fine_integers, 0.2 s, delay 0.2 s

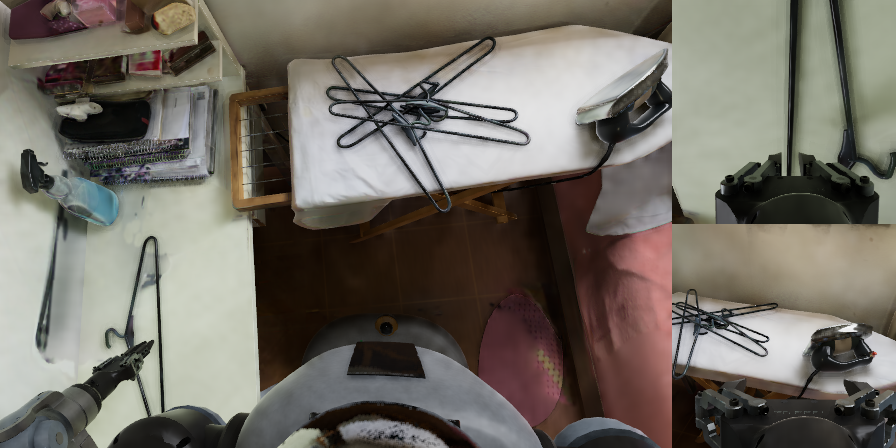R 301 -467 238, 77 28 -58, 35 -94 1, 103. L 86 518 -30, 51 -10 -86, -17 96 -21, 19. Camera 143 0 869, 23 11 -97, 3 -99 -11
30098,-46691,23768,-26157,-4716,-13575,10320,8585,51840,-2953,-3024,25954,-2170,1904

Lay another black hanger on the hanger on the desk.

30098,-46691,23767,-26157,-4716,-13575,10320,8300,51928,-633,-3043,25895,-2172,2034
